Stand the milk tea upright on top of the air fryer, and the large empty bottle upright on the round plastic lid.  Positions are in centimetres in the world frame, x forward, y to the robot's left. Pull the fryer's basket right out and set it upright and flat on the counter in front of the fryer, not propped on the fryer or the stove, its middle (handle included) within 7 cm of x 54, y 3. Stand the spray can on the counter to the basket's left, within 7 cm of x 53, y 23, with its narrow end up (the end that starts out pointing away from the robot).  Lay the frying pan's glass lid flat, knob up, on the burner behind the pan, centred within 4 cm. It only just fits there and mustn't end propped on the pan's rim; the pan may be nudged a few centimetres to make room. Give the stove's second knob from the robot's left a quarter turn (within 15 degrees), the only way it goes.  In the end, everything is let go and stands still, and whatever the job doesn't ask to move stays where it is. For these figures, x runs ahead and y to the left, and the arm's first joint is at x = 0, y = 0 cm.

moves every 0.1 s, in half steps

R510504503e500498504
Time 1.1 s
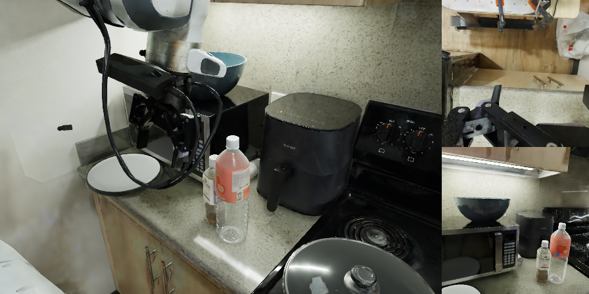C528 R473573370479598492421488560088e421503277

R535512511504506497500e499494515
R576526518510510494500e501490534
R625540523514518489500e501484555
R669556516519522485500e508480573
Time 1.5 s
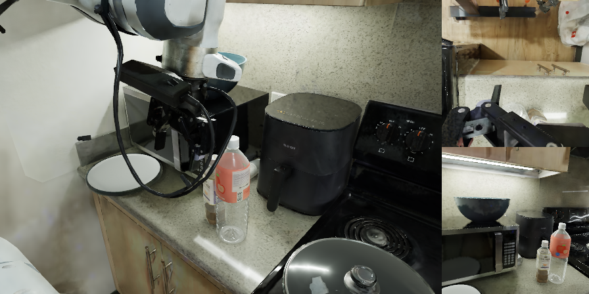C528 R484576373483599498424488564088e422502281

R706568501519524480500e518476588
R731576478518526478500e532476595
R744580451515528474500e547478593
R747582424514530471500e560482589
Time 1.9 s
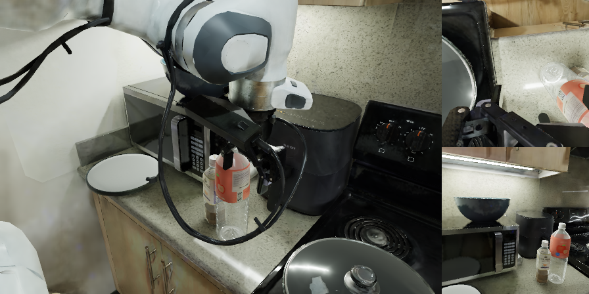C528 R519587369496599511434490574088e426499293

R736578398511528470500e568486577
R716574379506526470500e573490564
R686566372506524471500e572494548
R652554378502520474500e566498534
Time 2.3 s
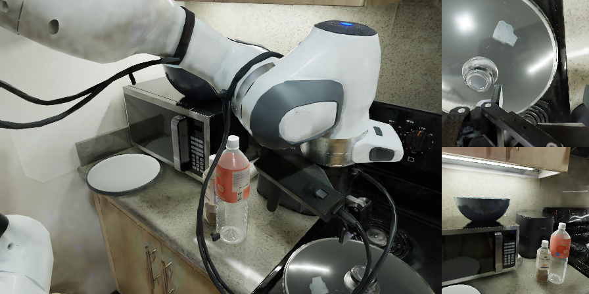C528 R552598350514598514445496583088e435497302

R613542396501516480500e554500523
R574526430500510487500e536500514
R540512466500504491500e519500507
R518500491
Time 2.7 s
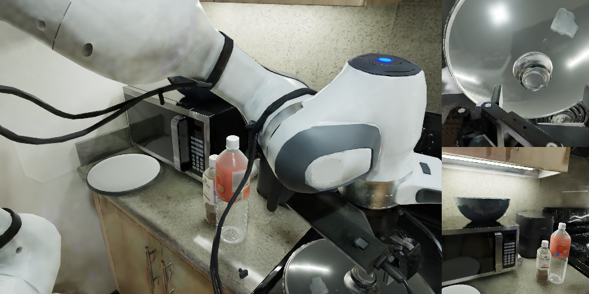C528 R563603339521597513450499587088e442497304

R508494502
R505494503
R504494500
R505494498
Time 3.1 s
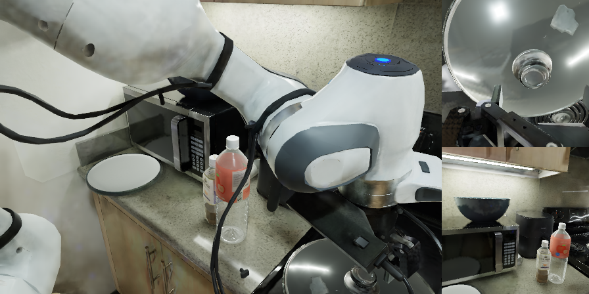C528 R563603339521597513450500587088e442497304

R504496497
R502496496
hold
hold
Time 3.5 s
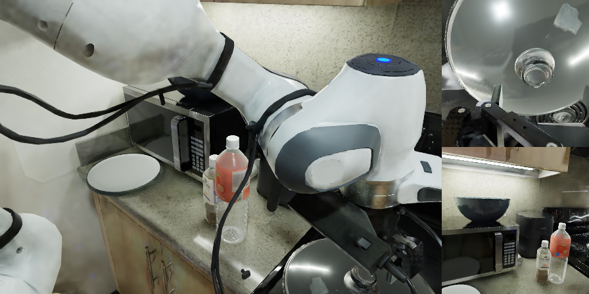C528 R564603339522597513450500586088e442497304

hold
hold
hold
R502510501500500500494
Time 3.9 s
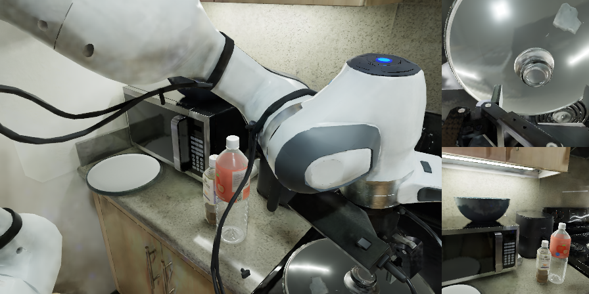C528 R564603339522597513449500586087e442497304

R504522502500500500494
R507538504500500500482
R507548504500500500486
R509554505499500502490
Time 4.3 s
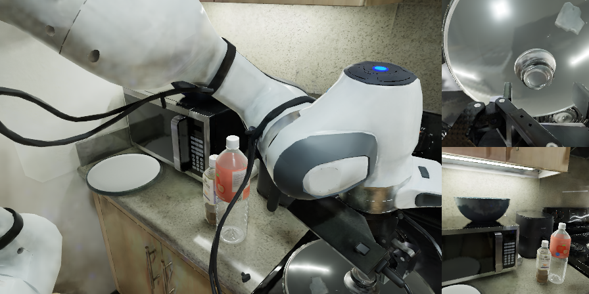C528 R564606339523596513450500586068e443497305

R509550505
R509542505
R507532504
R505530503500500500493
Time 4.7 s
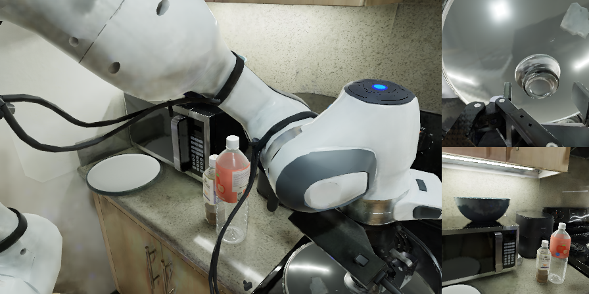C528 R565610339522597513450500586068e447498305

R505528503500500500493
R504530505500500500495
R504530505
R503526504
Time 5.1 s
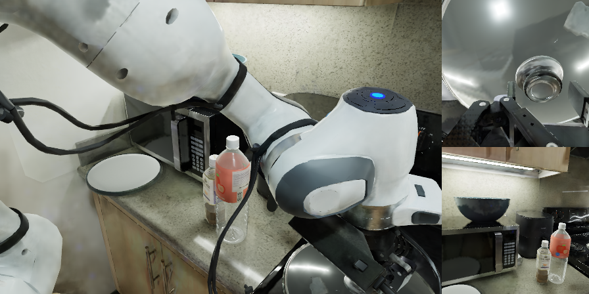C528 R566612340523596513450500586061e448498306

R503520504
R501516503
R501514503
R501512503
R501512503
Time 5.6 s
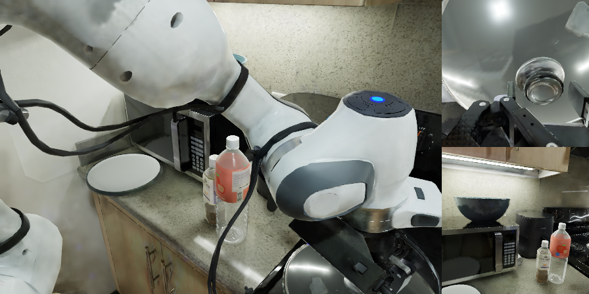C528 R566613340523596513450500586061e449498306

R501512503
R501510503
R501506503
hold
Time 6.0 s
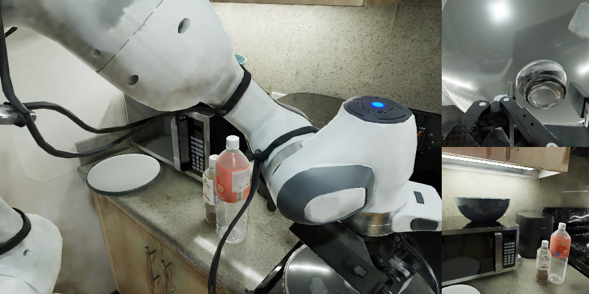C528 R566615340523597513450500586061e451498306

hold
R499496502
R500496500
hold
R501496498
R501496498
R501496498
R501496498
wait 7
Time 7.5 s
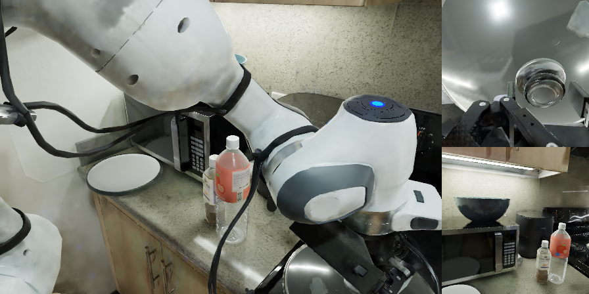C528 R566615340523596513450500586061e450498306

hold
hold
R498502499499500502460
R497504501499500502460
R497504501499500502460
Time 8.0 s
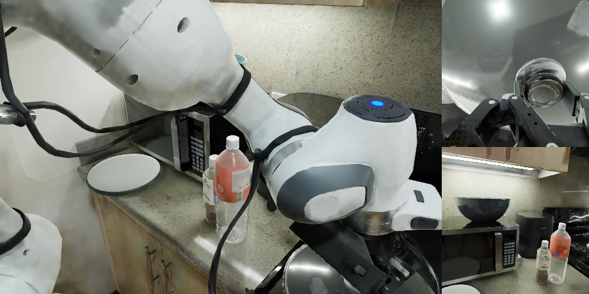C528 R566615340523596513450500586044e450498306

R498504499499500502460
R498504499499500502460
R498504499499500502460
R492504489499500502460
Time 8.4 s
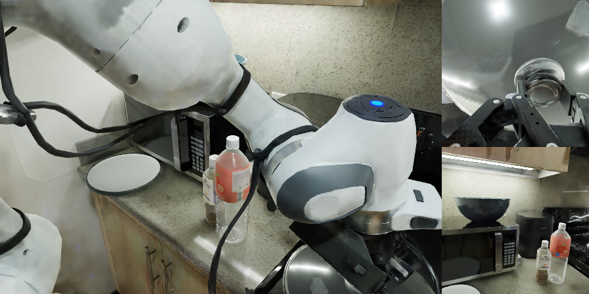C528 R566615340523596513450500586041e450498306

R485502481
R478504473
R471506465
R466506460
R464506457
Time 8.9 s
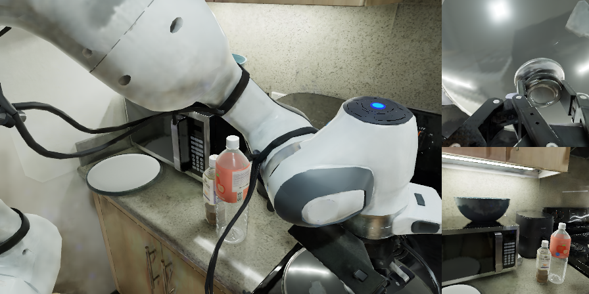C528 R565615338523597513449500586041e449498305

R465504462
R469502468
R474494476
R478486482
